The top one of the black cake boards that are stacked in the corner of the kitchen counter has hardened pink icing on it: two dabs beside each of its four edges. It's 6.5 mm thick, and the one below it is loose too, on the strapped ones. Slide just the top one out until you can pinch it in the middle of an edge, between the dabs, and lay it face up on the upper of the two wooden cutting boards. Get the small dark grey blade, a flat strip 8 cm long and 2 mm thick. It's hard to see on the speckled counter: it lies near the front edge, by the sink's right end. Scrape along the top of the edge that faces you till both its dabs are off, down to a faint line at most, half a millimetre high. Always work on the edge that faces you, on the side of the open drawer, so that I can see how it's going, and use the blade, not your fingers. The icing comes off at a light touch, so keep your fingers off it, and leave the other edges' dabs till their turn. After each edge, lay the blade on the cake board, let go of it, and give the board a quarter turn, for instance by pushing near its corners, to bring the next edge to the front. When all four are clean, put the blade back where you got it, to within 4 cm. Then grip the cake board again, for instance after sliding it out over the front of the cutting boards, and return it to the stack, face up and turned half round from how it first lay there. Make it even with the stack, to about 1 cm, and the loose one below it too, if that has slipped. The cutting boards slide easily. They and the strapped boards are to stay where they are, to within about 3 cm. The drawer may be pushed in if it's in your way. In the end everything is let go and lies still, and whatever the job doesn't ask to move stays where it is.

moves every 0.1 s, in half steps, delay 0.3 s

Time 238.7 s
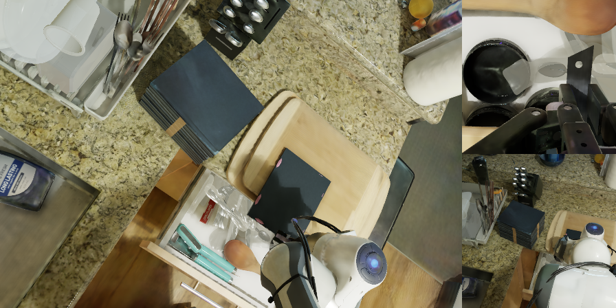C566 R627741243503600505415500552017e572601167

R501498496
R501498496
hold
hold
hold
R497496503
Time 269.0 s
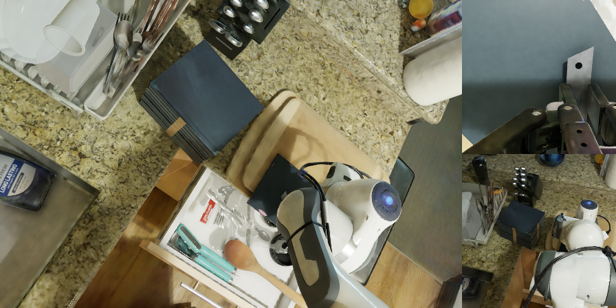C566 R630736266500600503405501470016e576607180

R511494440504558499490
R511494440504558501490
R511496440504558501490
R511494440503558501490
R513494440502558499490
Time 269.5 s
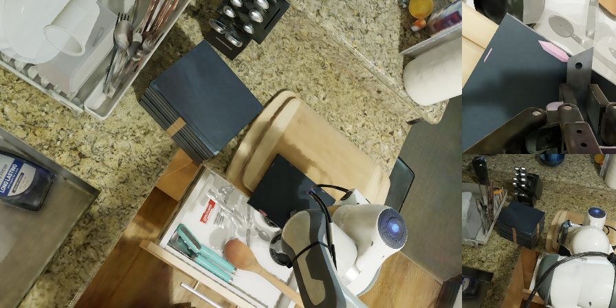C566 R635737254502600504400501509016e575605174

R513494441502558499490
R511498446502554499490
R508502451502550499490
R499508471502534499490
R492514488502520499490
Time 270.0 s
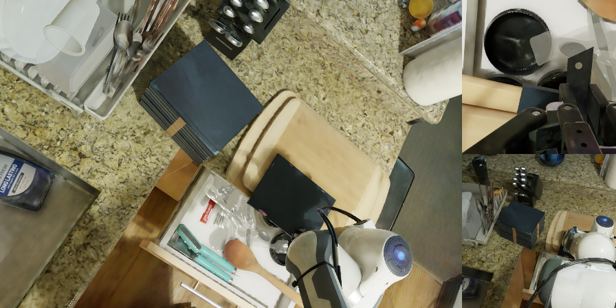C566 R638738244502600504410500543016e575603170

R491510497500510500490
R485506507500506500490
R483504514
R484502515
R484504515
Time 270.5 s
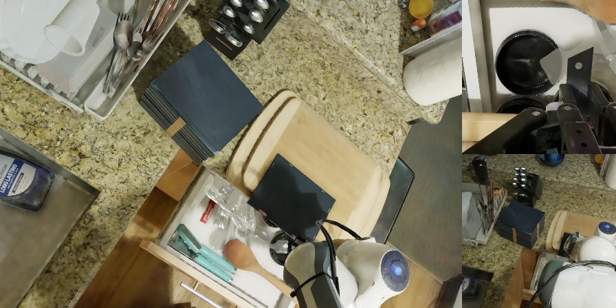C566 R638740240503600505416500554016e575602168

R484504515
R487504512
R488504514
R486504515
R490504514
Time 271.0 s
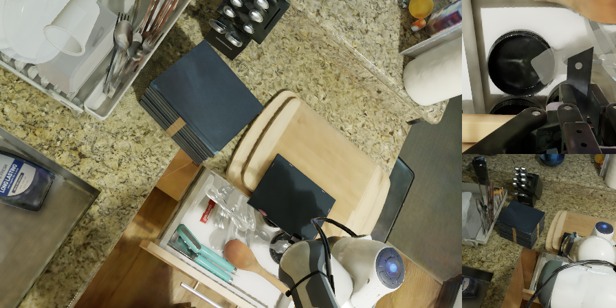C566 R636740242503600505416500554016e574602169

R493504511
R496504508
R497504505
R497504505
R499502504
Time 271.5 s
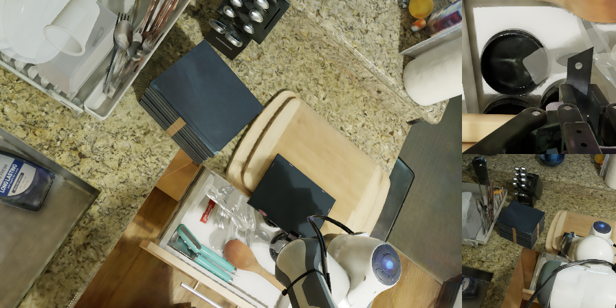C566 R634740243503600505416500554016e574602169

R501502504
hold
R504502501
R504502501
R504500501
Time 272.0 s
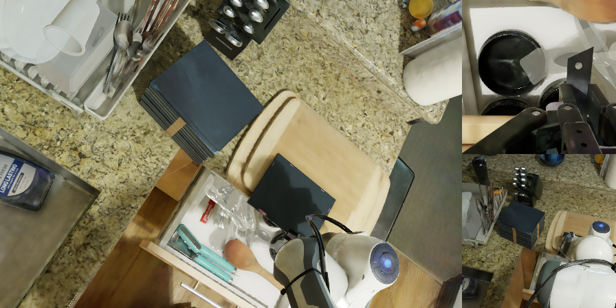C566 R633740244503600505417499556016e574602169

R504500501
R506500500
R506498500
R501496504
R497492505
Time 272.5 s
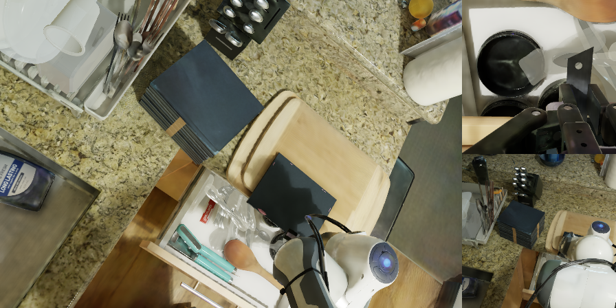C566 R633741244503600505417500555016e574602169

R485488511
R474482518
R454482529
R438484536
R423486541
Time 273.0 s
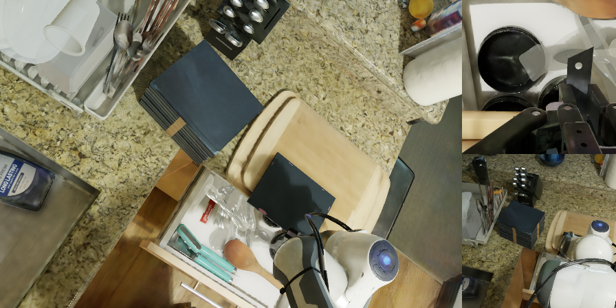C566 R633740245504600505417500555016e574603170

R418488540
R436488528
R449492518
R458496513
R463500509
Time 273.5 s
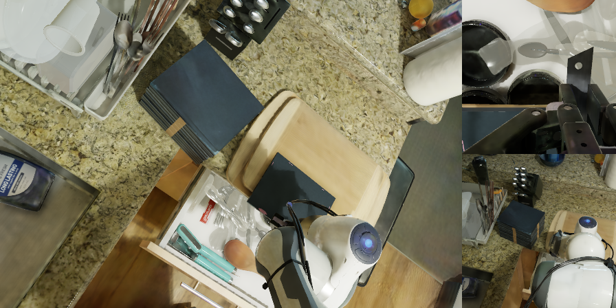C566 R623739254504600506417500555016e572603171

R463502509
R472502504
R476502503
R478502505
R482500503
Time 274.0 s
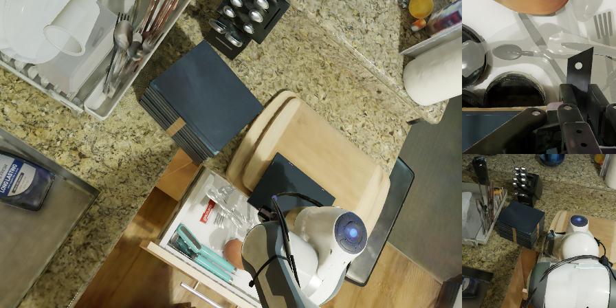C566 R616740257504600506417500555016e570603172

R478500505
R475502506
R473502506
R471502509
R476502505
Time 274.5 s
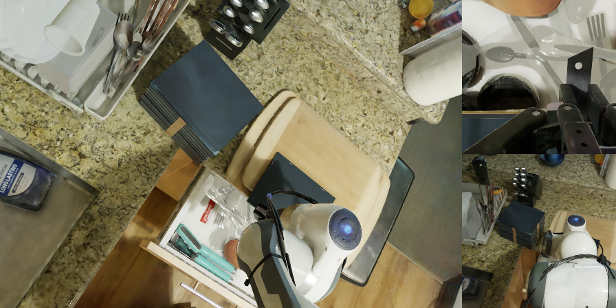C566 R614740258504600506417500556016e570603173

R482502502
R485502500
R489500497
R489500499
R489500497
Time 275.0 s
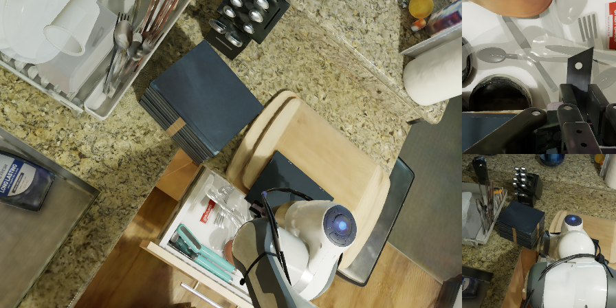C566 R612740260504600506417500556016e569603173

R492500496
R496500495
R500500494
R500500494
R500500494
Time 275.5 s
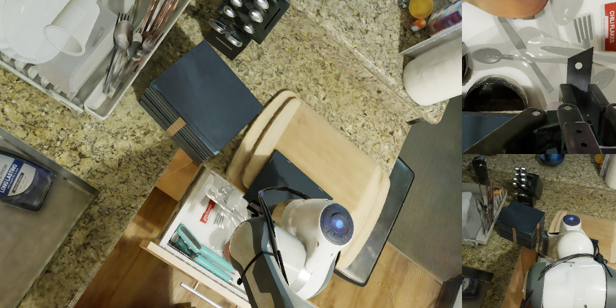C566 R610741260504600506417500555016e569603173

R501500496
R501498496
R501498497
hold
hold
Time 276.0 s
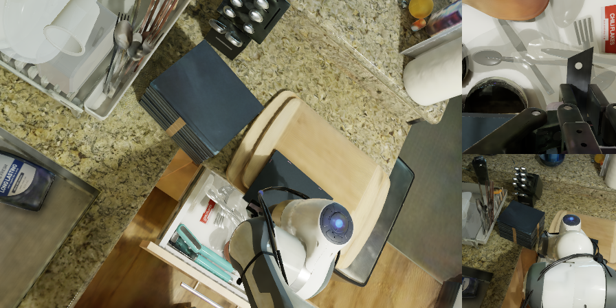C566 R610741260503600505417500555016e569603173

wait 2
R496494501
R490492503
R484476509
R479460515
R515440529498508501490
R555424542496514501490
R588422548496518501490
R603430550497520503490
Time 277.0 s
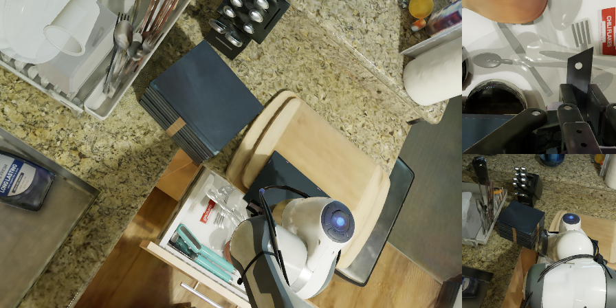C566 R609739260503600503417500556016e569603172

R589452546497516503490
R569472541499514503490
R538492536499508503490
R518504532
R506506525
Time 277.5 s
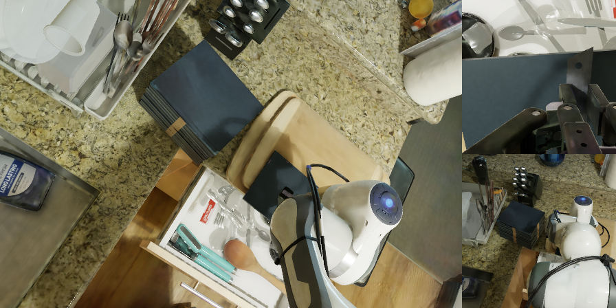C566 R623725264501600500423501564016e570603172

R503506522
R500504521
R500502519
R499502517
R500502513
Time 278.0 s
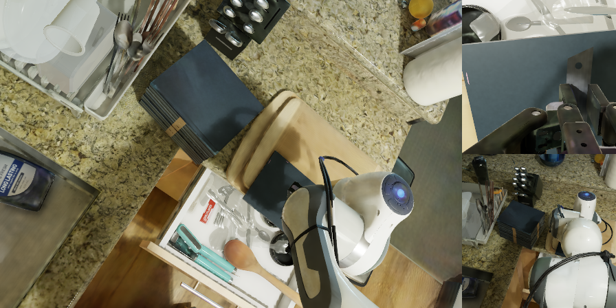C566 R626725266501600499425502566016e572604176

R500502508
hold
hold
hold
hold
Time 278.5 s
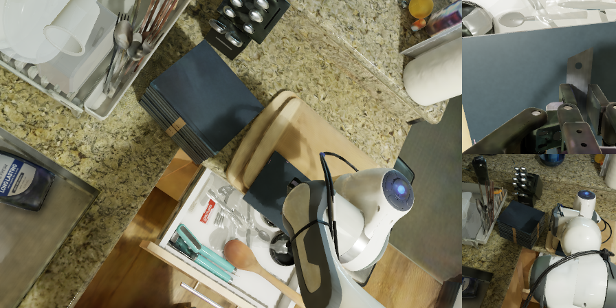C566 R626725269500600500425500567016e573605177

hold
R468500497502482499490
R436502495502466499490
R409504490502452499490
R394502483501444497490
R390500477503442497490
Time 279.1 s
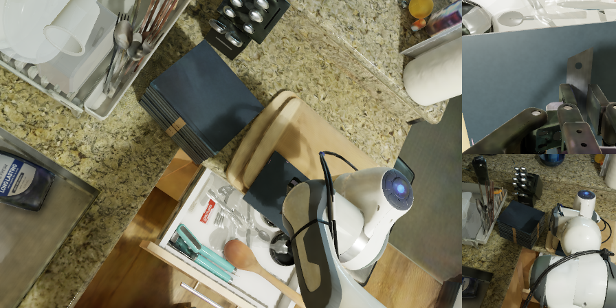C566 R625725269500600500423500564016e572605177

R391498473503440495490
R394498470505438494490
R397498471505438494490
R399500473505438494490
R400500474505438494490
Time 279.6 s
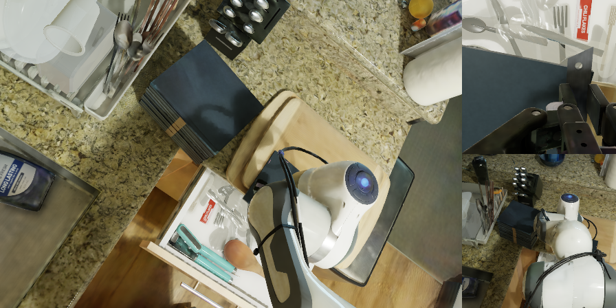C566 R606727270498600499407498537016e568603174

R401502478504438492490
R402504482504438492490
R404506486505438494490
R404506488505438494490
R407508491505438494490
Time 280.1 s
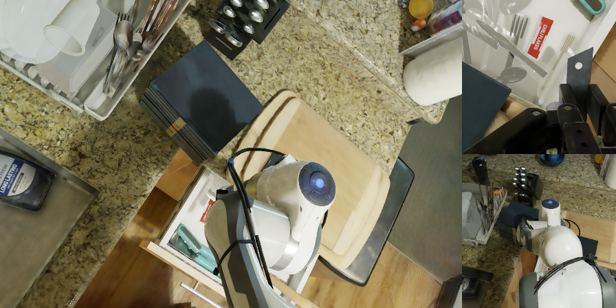C566 R583728269498600499400498498016e563601170

R408508495505438494490
R408508499505438494490
R409510503506438494490
R410514507507438496490
R411520511505438496490
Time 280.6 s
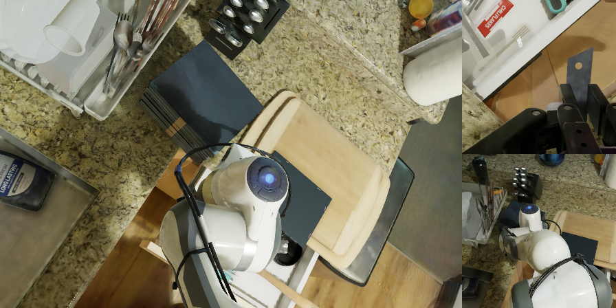C566 R564729269498600498407497463016e560601170

R410522515505438494490
R410524522505438494490
R410522528505438494490
R409522532503438497490
R418526532503440497490
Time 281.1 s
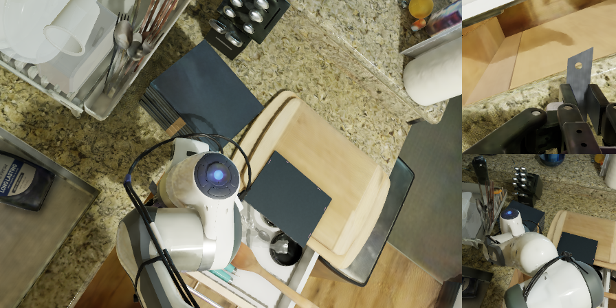C566 R545731270498600499427498432016e556602172

R428530531503440497490
R448552527505456496490
R462570524505472496490
R481578519505484496490
R492576515503490497490
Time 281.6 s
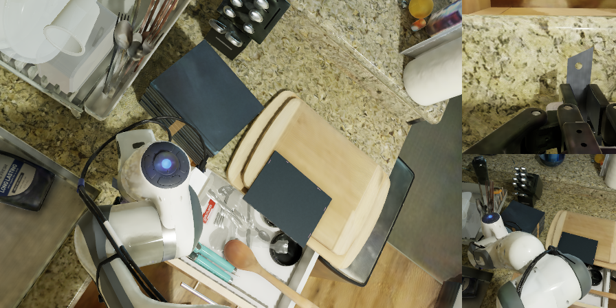C566 R530734273498600499451498413016e554604178

R498560513503492497490
R502544512505494496490
R504526511505494494490
R505512511505494494490
R505504511505496494490
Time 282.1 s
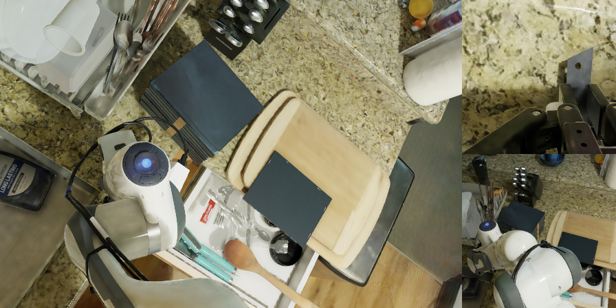C566 R526747275497600498457497410016e553609186

R505500509505496496490
R504502507505496494490
R506502506505496494490
R504502505505498496490
hold
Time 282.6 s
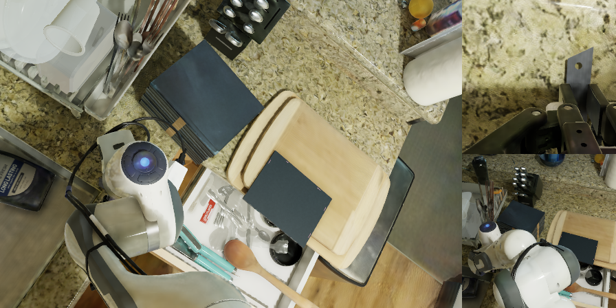C566 R526749275498600498458497409016e553610188

hold
hold
R501502496
R501502496
R503500495
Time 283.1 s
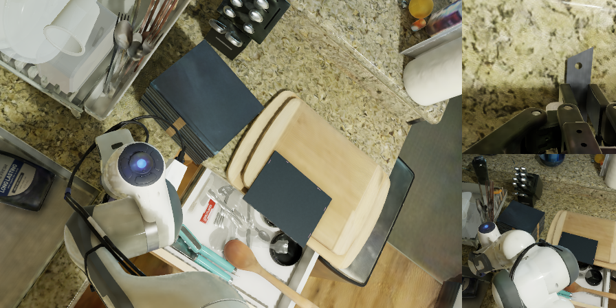C566 R526749277499600500459500409016e552610188

R501500496
R501498496
hold
hold
hold
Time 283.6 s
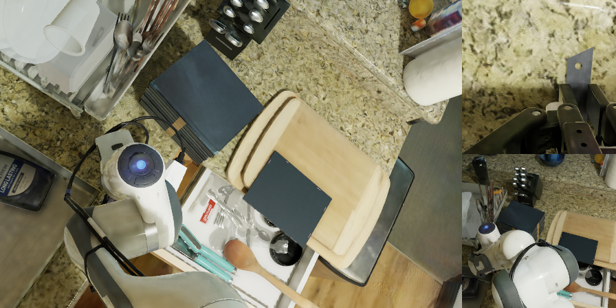C566 R526749276499600500459500409016e552610188

R502496499500500500521
R502496499500500500521
R501496497500500500521
R502496499500500500512
R501496497
R501498497
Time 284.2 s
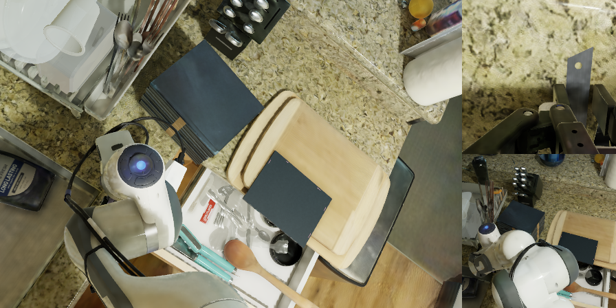C566 R526749276499600500459500409030e552610188

hold
hold
hold
hold
hold
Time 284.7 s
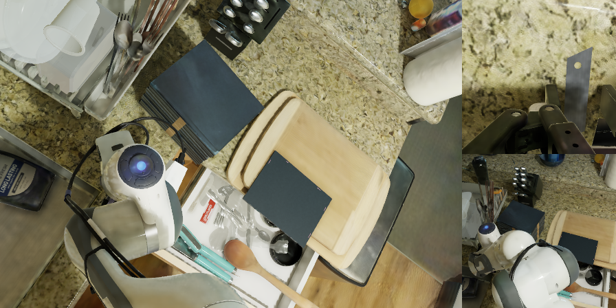C566 R527749276499600501459500409037e552609187

hold
R504456499
R508410498
R532396488505510494500
R550398478510520491500
R575426464516530485500
R596452451519536480500
R609468447522540476500
R610474451526542477500
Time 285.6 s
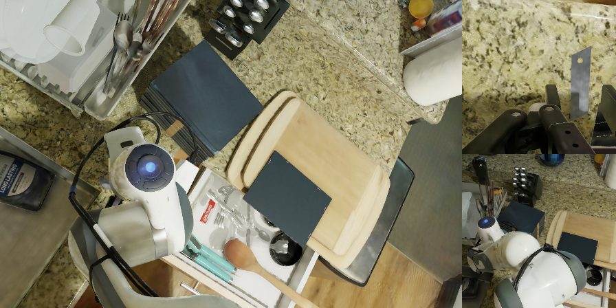C566 R531736277502600505454506411037e553605179

R609474454527542479500
R606472457529542478500
R605472461529542478500
R604474466529542478500
R609476468529540478500
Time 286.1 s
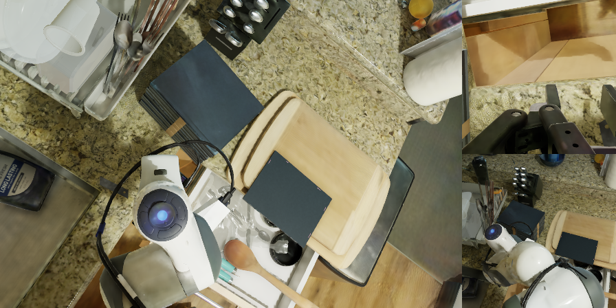C566 R553730268523596517434528430037e555599164

R616478470528536477500
R632480472525528473507
R644480472524522470507
R653484474522518468510
R658486476521516466505
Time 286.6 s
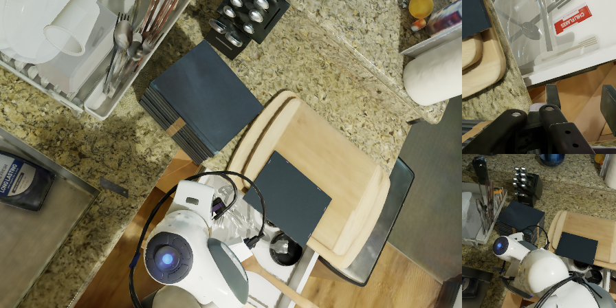C566 R573726262541588524426547452038e557598156

R655492479520516464509
R652498482520516462505
R618512489518506463505
R587526496516498464500
R552540500512490465500
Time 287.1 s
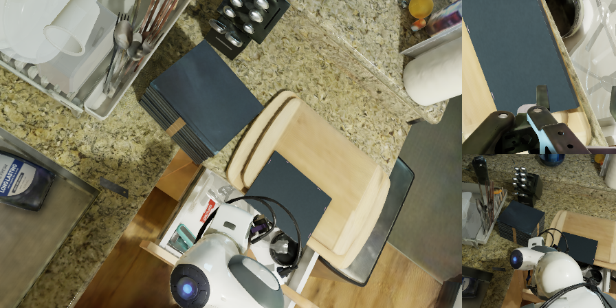C566 R604723256564571530436571470055e559597154

R535546504512484463500
R523550506512480463500
R515554508512478463500
R509554510512478465500
R506552513512478465500
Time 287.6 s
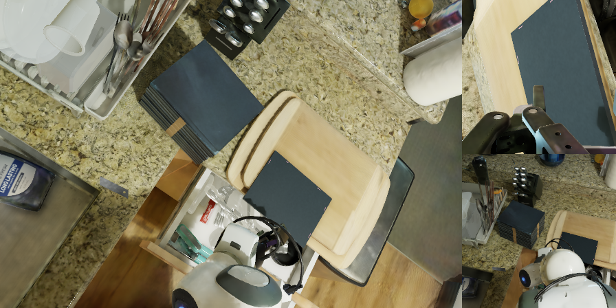C566 R617728253576551540456586474056e562599162

R503546518515478472500
R502542520514476479500
R503536522516476483500
R505530524516476485500
R511526522513482488500
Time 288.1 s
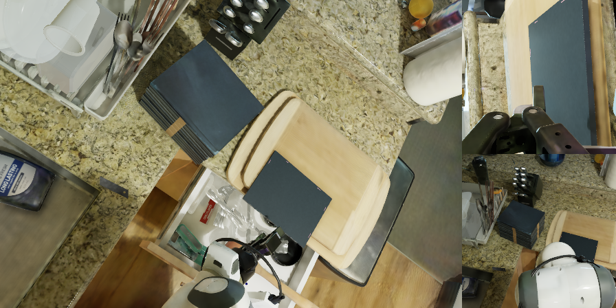C566 R620735252578533553476594476056e565603174

R515524522510486491500
R520520525505492494500
R526514530503496495500
R532510534
R534508536
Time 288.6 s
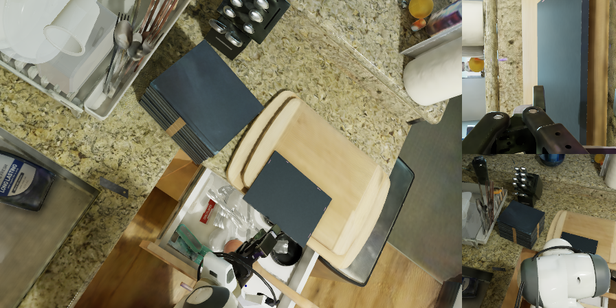C566 R620738255573522565487597482056e568607183

R528510529
R522514523
R515516516
R513516515
R512516513
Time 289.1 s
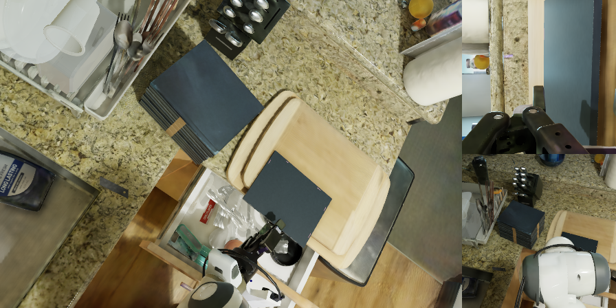C566 R624738258573520566488598484056e569609185

R512514513
R512514511
R509510508
R504506505
hold
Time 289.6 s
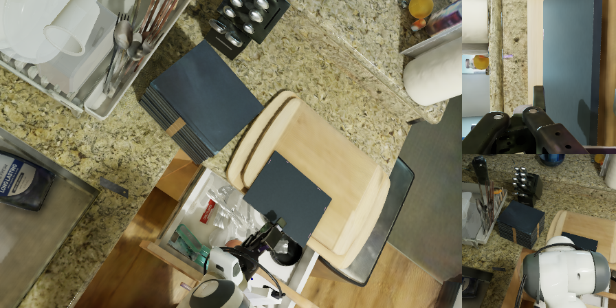C566 R624739259573520566488598484056e570610186

hold
R497496499
R497496499
R497496499
R497496499
